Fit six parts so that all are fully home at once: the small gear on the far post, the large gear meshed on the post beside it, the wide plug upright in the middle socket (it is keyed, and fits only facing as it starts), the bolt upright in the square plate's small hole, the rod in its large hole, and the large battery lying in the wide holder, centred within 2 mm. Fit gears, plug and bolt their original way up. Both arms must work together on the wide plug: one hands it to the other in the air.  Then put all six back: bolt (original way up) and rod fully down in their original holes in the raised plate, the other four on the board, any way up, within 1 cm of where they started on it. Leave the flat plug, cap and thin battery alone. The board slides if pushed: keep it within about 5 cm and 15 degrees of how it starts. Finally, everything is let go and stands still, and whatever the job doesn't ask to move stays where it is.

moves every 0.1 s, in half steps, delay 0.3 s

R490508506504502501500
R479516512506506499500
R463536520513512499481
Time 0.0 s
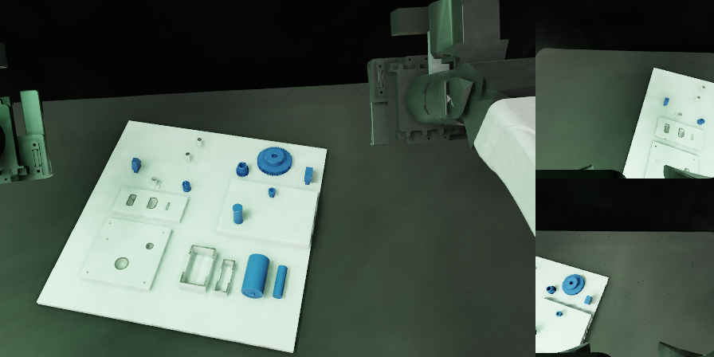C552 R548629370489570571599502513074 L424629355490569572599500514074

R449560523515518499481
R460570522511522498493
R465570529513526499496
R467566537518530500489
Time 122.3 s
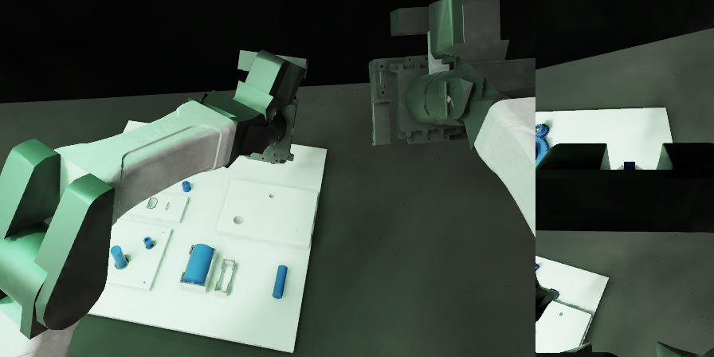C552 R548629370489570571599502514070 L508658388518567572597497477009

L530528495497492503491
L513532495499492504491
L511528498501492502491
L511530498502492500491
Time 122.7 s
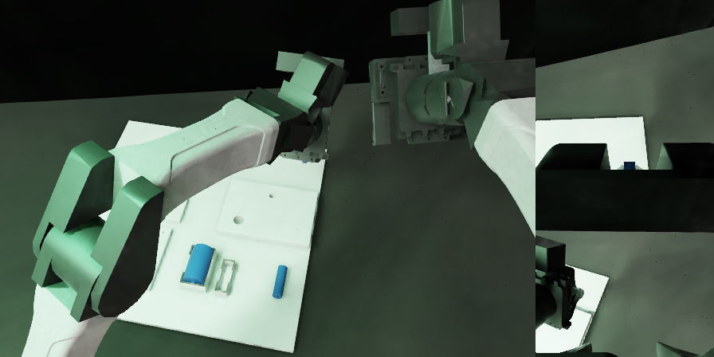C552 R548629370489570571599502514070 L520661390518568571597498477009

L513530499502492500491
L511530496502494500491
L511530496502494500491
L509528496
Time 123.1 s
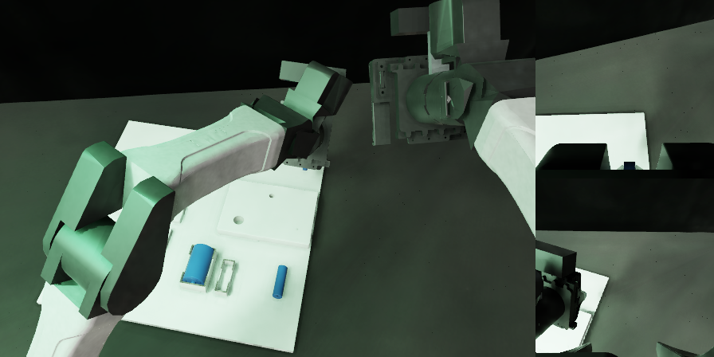C552 R548629370489570571599502514070 L520666390516569570598499479009

L511520496504494499491
L511520496504494499491
L511520496502494499491
L513518499
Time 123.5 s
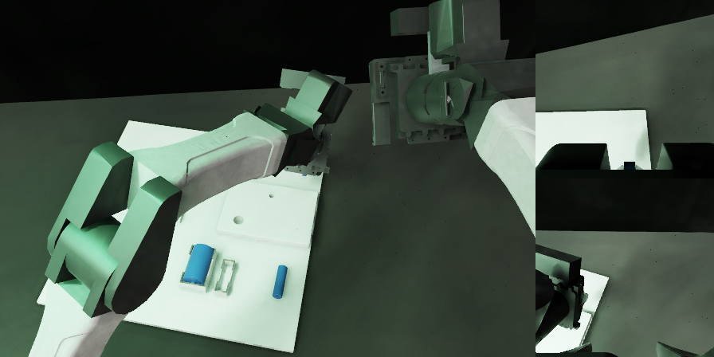C552 R548629370489570571599502514070 L520669390516569570598499479009

L513514497
L511512496
L510508494
L510508494
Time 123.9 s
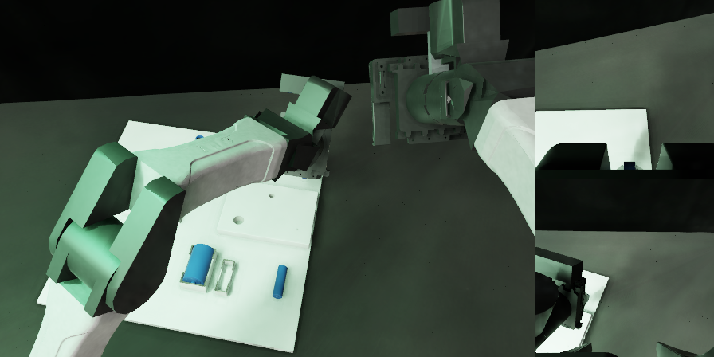C552 R548629370489570571599502514070 L520671390516569571598499479009

L510508494
L510508494
L507506496
L505506497
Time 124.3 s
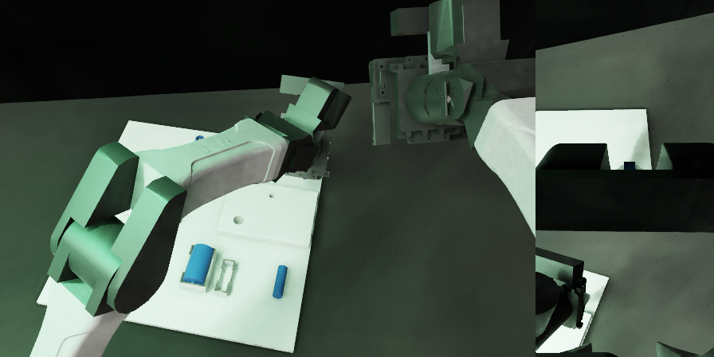C552 R548629370489570571599502514070 L520672390516569571598498480009

hold
hold
hold
hold
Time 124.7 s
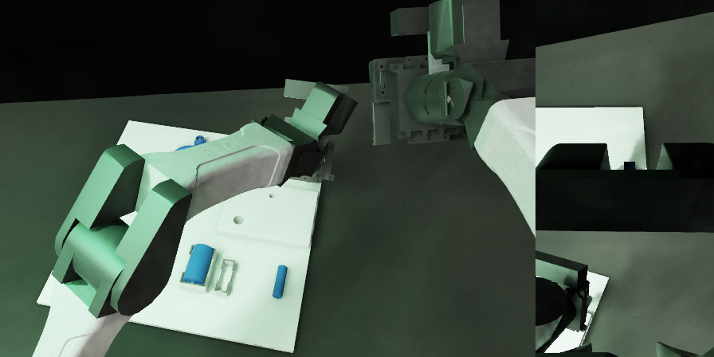C552 R548629370489570571599502514070 L522673389515569571598498481009

L498506501
L500510502
L500514502
L498516501
L498510501
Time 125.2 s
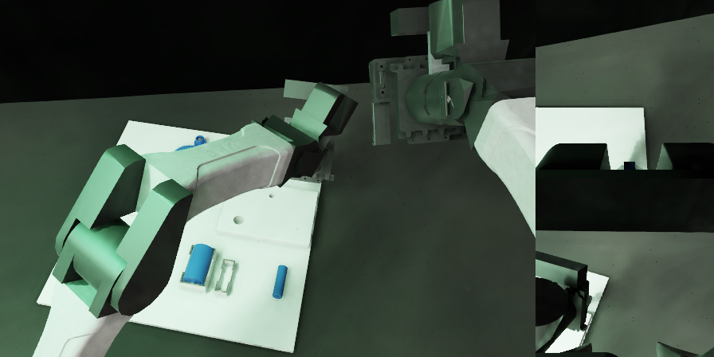C552 R548629370489570571599502514070 L522673390514568572598498482009

L498504501
hold
hold
L498502500500502500531
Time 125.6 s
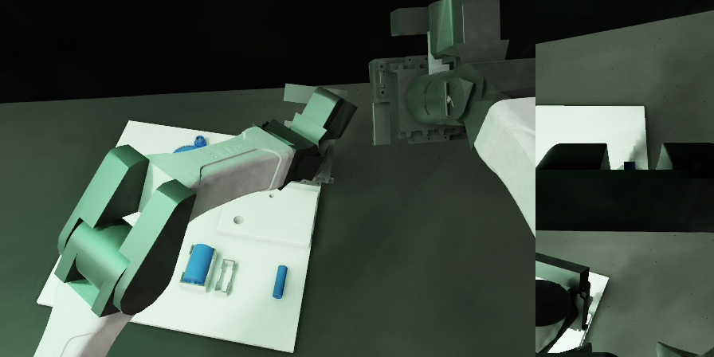C552 R548629370489570571599502514070 L522674390514568572598499482009

L498502500500502500531
L498502500500502502527
L500498500500502500505
L502496500
L502494500
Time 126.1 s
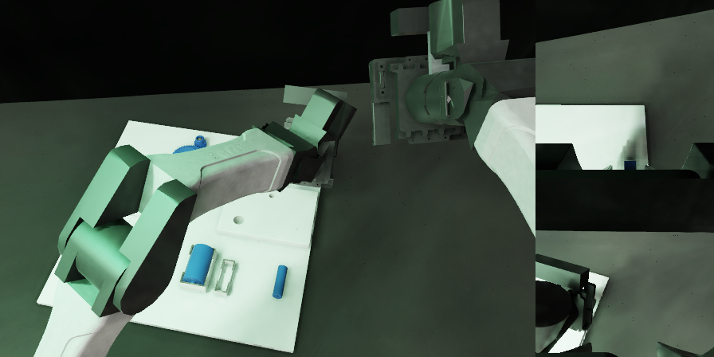C552 R548629370489570571599502514070 L522675390514568572598499482038

L502494500
L502494500
L502486500
L502478500
L502454500
L504430499
L504404499
L504386501
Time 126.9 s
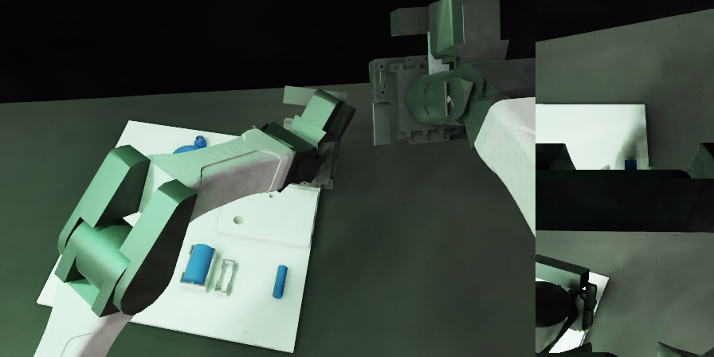C552 R548629370489570571599502514070 L521675389514569571598499482039

L487384503
L470390503
L443408507
L417418520498504500500
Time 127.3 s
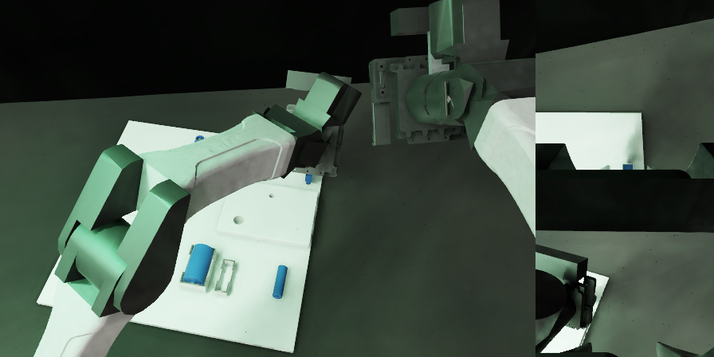C552 R548629370489570571599502514070 L523668391514568572598499482039

L414426525
L408442526498504500492
L412460519496508501492
L417472512496512501500
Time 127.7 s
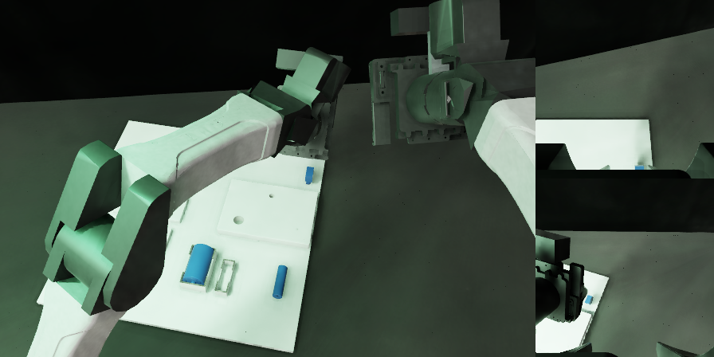C552 R548629370489570571599502514070 L516661393514569571598499481039

L415476513496512501500
L413470519498512500500
L418460526503510497500
L420456527505510497500
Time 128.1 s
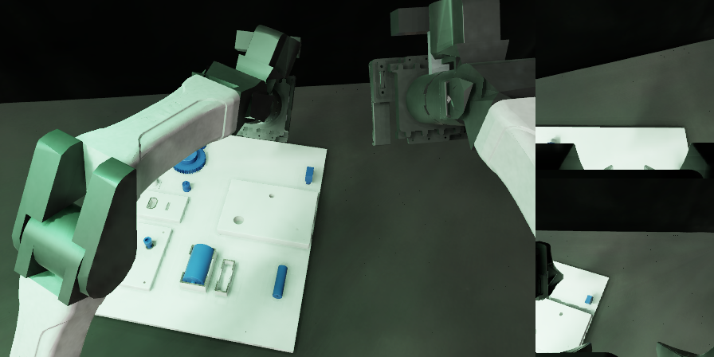C552 R548629370489570571599502514070 L502660399513571569598500482032

L421458529505512497500
L425458530507512497500
L432472527507512496500
L443482524507510497500
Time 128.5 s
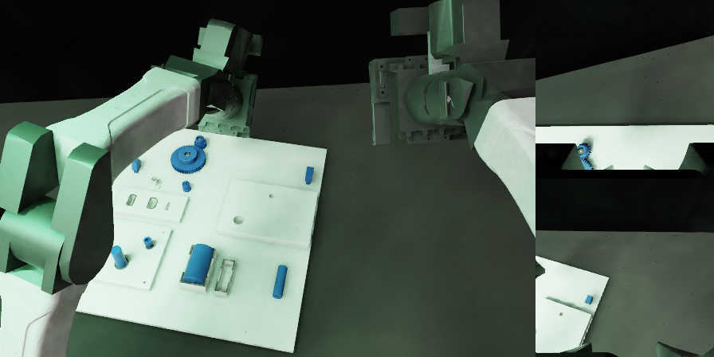C552 R548629370489570571599502514070 L487662403513574565598500480031

L454490520507510497500
L474498515505510497500
L488506509505508497500
L495512505505506497500
